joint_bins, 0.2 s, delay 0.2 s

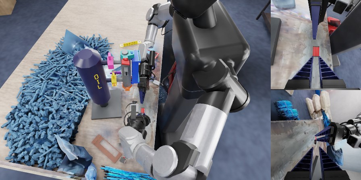R joints -31 -53 77 -106 20 -12 -117, 215 44 71, 6 93 -37, 29 33 90, 21. L joints -53 67 -86 -94 -39 -45 5, 218 113 51, -29 -74 -60, -95 14 27, 19. Camera 278 469 887, -3 -53 -85, -100 5 0

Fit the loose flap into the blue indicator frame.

128 128 128 128 128 128 128 51 128 128 128 128 128 128 128 0
